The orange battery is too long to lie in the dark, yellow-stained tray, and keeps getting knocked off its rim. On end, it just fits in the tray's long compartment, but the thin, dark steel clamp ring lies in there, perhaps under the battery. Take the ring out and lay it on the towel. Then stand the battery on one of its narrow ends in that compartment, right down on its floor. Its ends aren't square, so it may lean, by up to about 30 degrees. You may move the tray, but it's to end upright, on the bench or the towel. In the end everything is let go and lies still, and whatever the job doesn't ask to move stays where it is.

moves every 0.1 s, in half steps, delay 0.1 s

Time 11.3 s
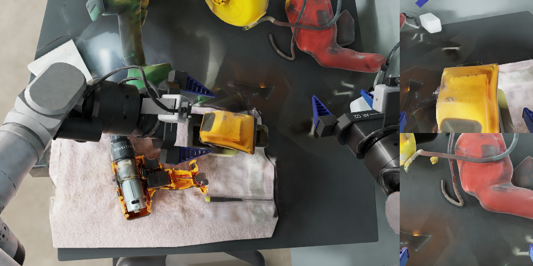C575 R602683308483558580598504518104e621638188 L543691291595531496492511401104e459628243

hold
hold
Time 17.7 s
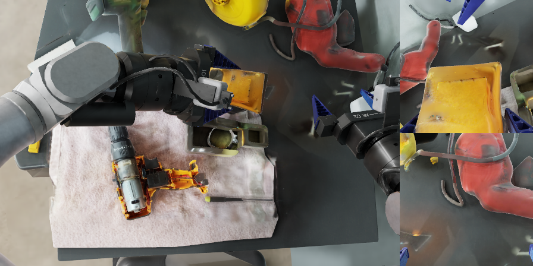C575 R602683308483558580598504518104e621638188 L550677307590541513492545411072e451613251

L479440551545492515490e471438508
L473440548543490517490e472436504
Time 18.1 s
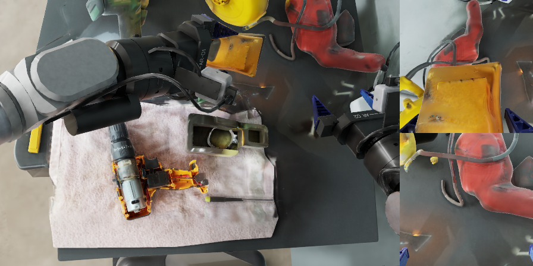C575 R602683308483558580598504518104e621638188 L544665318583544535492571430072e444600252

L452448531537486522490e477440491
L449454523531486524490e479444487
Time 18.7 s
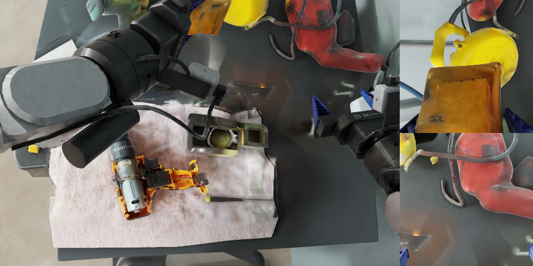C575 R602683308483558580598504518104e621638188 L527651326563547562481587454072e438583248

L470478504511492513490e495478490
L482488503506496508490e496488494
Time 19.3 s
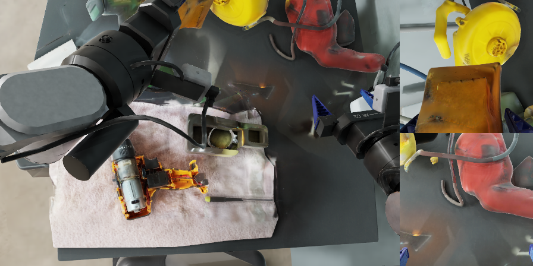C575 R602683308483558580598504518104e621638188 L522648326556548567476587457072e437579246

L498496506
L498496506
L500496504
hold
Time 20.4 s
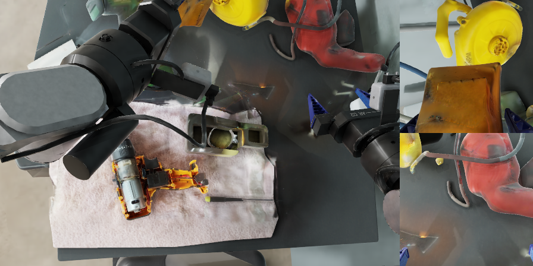C575 R598683309480558579598509519104e621639190 L521648327556548568476587458072e437579246

R387500513488490529500e505520550
R369496508484488533500e504522560
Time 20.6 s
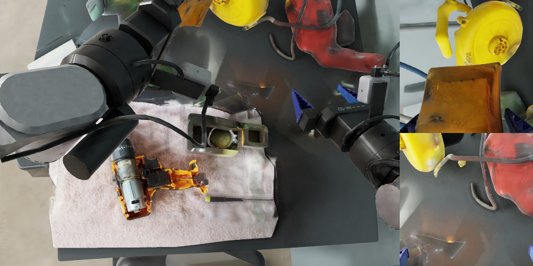C575 R591683310474558577597516520104e622641192 L521648327556548568476587458072e437579246

R352492497480484535500e504520570
R347492487476482533500e505518580
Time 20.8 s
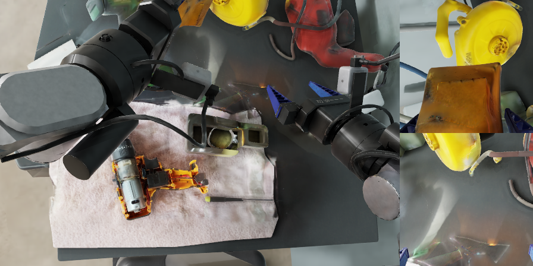C575 R577682310464559573593530522104e622643199 L521648327556548568476587458072e437579246

R345492473472480528500e503514588
R352496457469478520500e500510594
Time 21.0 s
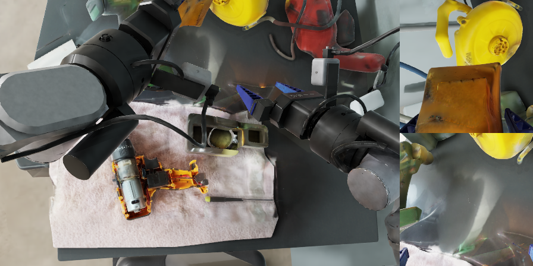C575 R557681308449560562585547524104e622645209 L521648327556548568476587458072e437579246

R365500444467478512500e496504598
R386508433466480504500e494496600
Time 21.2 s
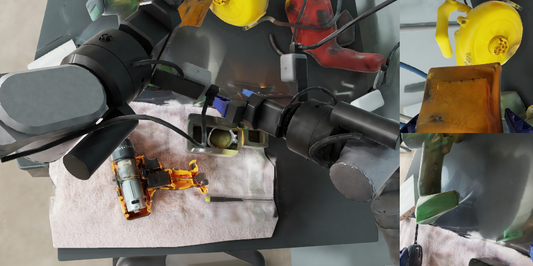C575 R542681303441563550579556523104e622646219 L521648327556548568476588458072e437579246

R410516429464482496500e494488602
R438526430467486486500e492480602
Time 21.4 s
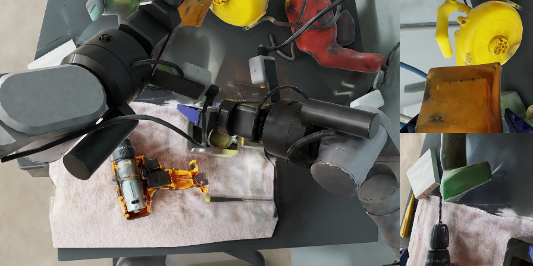C575 R530682295437568537577560520104e622645230 L521648327556548568476588458072e437579246

R468534438471490476500e488474597
R493540448476494471500e487468591
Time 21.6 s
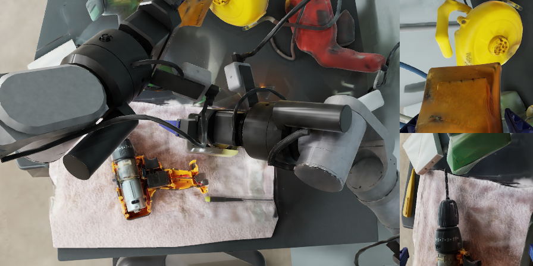C575 R525685288440576525580558515104e621643240 L521648327556548568476588458072e437579246

R516540465480500467500e487462585
R537540478486504463500e487460579
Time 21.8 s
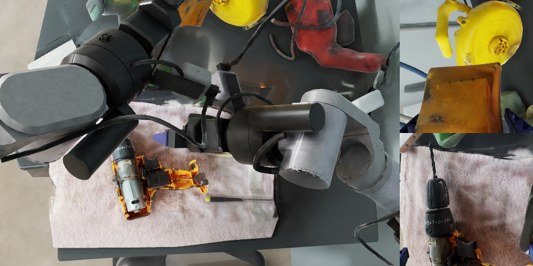C575 R525689283449584517586550511104e619640250 L521648327556548568476588458072e437579246

R550536495492508461500e486458571
R556530507496510464500e486458561
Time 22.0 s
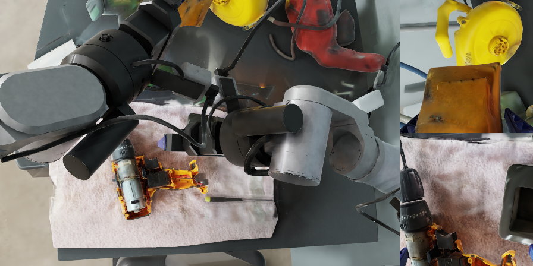C575 R529693281461591514592538506104e618635258 L521648327556548568476588458072e437579246

R557522517500512468500e489460553
R557516521504512470500e489464543
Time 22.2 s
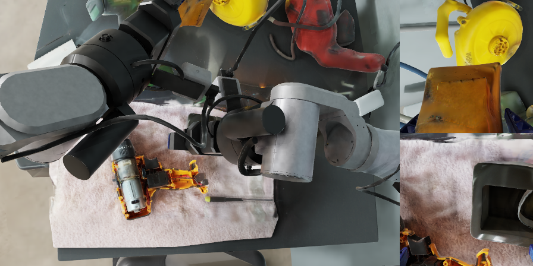C575 R535696282474595514596526501104e616631264 L521648327556548568476588458072e437579246

R549510521503510476500e490470533
R537504518503508484500e495478524
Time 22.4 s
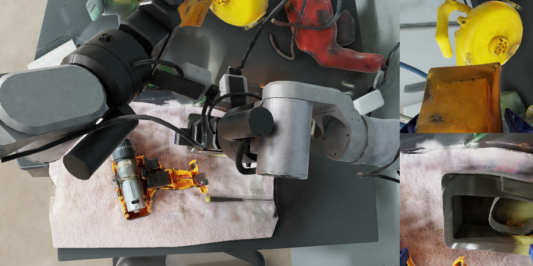C575 R541698284484597516599517497104e615628268 L521648327556548568476588458072e437579246

R523502513503506490500e497486514
R510502505e496494506
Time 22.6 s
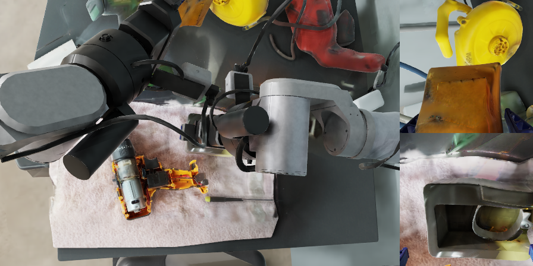C575 R544698285489598517599512494104e615626270 L521648327556548568476588458072e437579246

hold
hold
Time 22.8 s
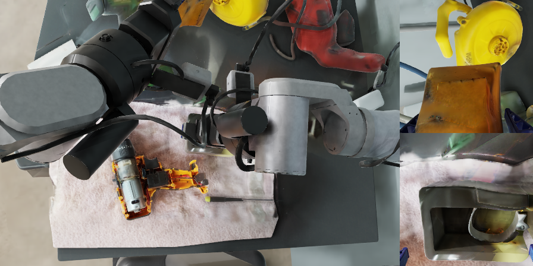C575 R544698286490598518599511494104e615625270 L521648327556548568476588458072e437579246

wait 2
R502500500500500498460
R500500500500500498460
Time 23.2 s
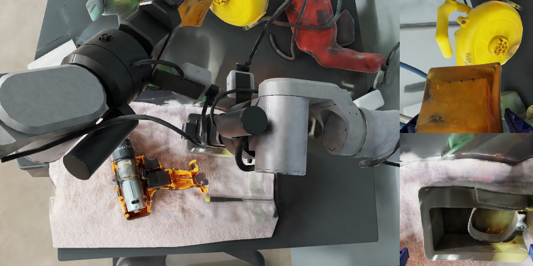C575 R545698286491598518599510494096e615625270 L521648327556548568476588458072e437579246

R498500500500500500460
R500500500500500500460
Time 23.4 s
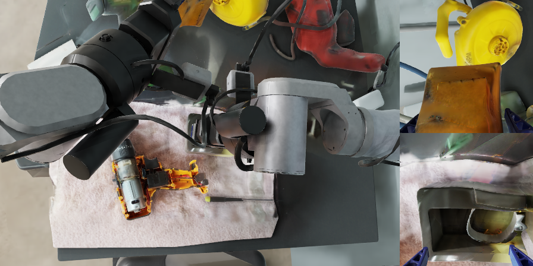C575 R545698286491598518599510494063e615625270 L521648327556548568476588458072e437579246

R500500500500500500466
R500500500500500500483
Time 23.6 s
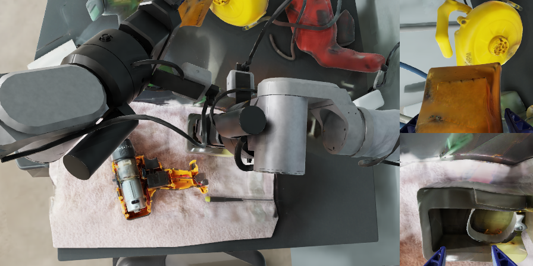C575 R545698286491598518599510494034e615625270 L521648327556548568476588458072e437579246

hold
hold
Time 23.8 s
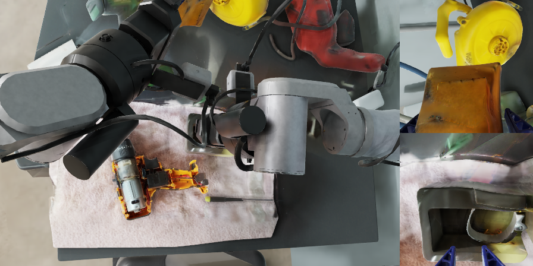C575 R545698286491598518599510494024e615625270 L521648327556548568476588458072e437579246

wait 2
R498512500
R496526498
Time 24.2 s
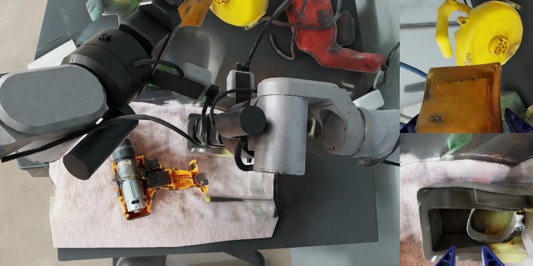C575 R545698286491598518599510494024e614625270 L521648327556548568476588458072e437579246

R496542498
R496550502
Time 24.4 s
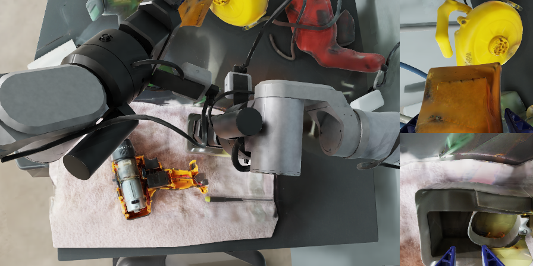C575 R544702286491598518599510494024e614626270 L521648327556548568476588458072e437579246

R498544504
R500536504
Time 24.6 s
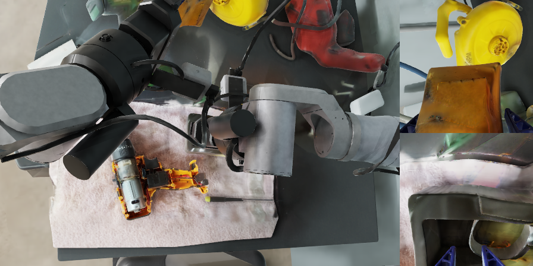C575 R543705286491598518599510494024e613627269 L521648327556548568476588458072e437579246

R500522504
R500514502
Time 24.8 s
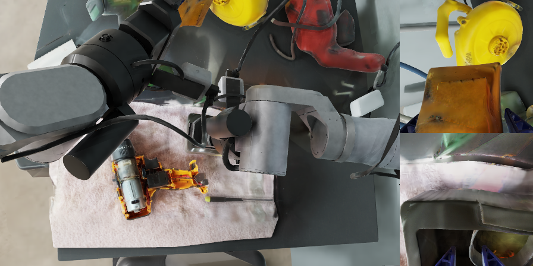C575 R543710287491598518599510494024e612628268 L521648327556548568476588458072e437579246

R498506500500498500477
R500502498500498500477e502494506
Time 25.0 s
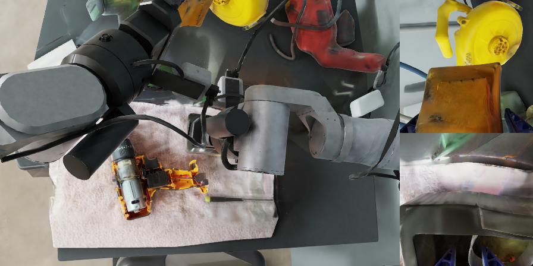C575 R543711287491598518599510494017e612628268 L521648327556548568476588458072e437579246

R500500500500500500491
hold
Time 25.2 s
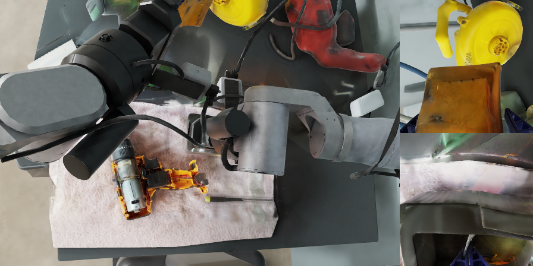C575 R543711287491598518599510494003e612628268 L521648327556548568476588458072e437579246

hold
hold
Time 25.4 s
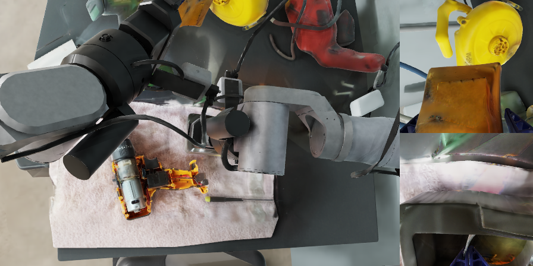C575 R543711287491598518599510494003e612628268 L521648327556548568476588458072e437579246

R500486500
R500472500
R496448502
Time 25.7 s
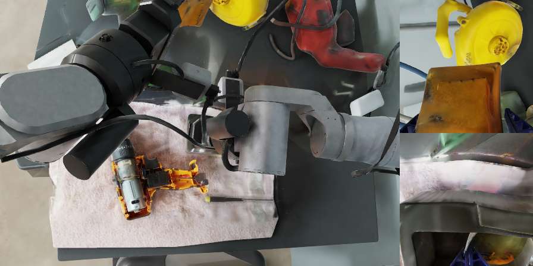C575 R544709286492598517599510494003e612627269 L521648327556548568476588458072e437579246

R496434504
R494442504
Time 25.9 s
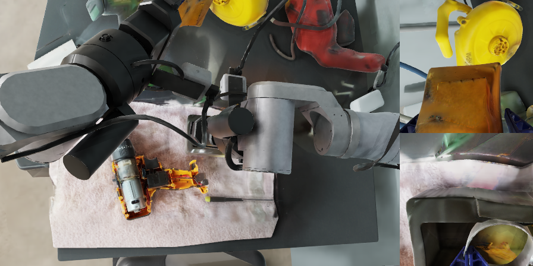C575 R544703286492598517599509494003e613626270 L521648327556548568476588458072e437579246

R496458502
R498478500
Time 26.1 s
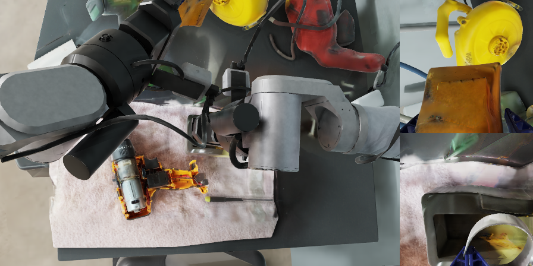C575 R543698286492598517599510494003e613624272 L521648327556548568476588458072e437579246

R498492502
hold
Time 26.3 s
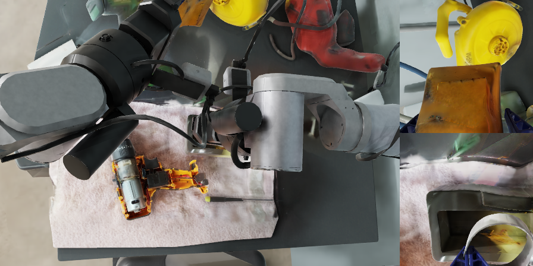C575 R543696286491598518599510494003e613624272 L521648327556548568476588458072e437579246

hold
R519496477498500498498
R539494454496498496498
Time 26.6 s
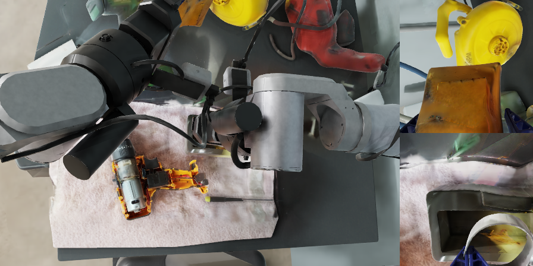C575 R544696286492598518599510494003e614624272 L521648327556548568476588458072e437579246

R526500461
R526502461
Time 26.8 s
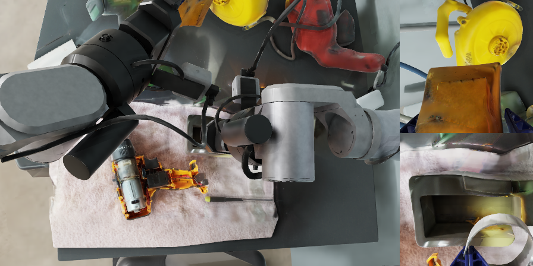C575 R547696282493598517599508494003e616624271 L521648327556548568476588458072e437579246

R539502450498498498498e534494500
R546504439494496496498e536490500
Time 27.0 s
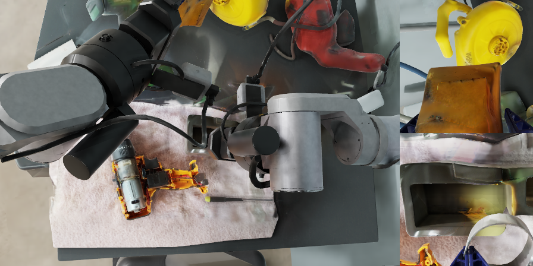C575 R551696278493599516600508494003e619624271 L521648327556548568476588458072e437579246

R526500463
R520520473
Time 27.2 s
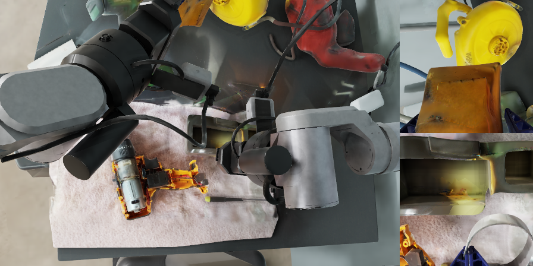C575 R555696272494599514600506496003e622623271 L521648327556548568476588458072e437579246

R524540471
R515556479
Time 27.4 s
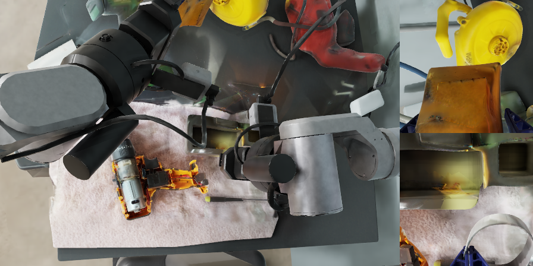C575 R556697271494599515600506496003e624624270 L522648327556548568476588458072e437579246

R502558492e496510492
R498546500e492506496
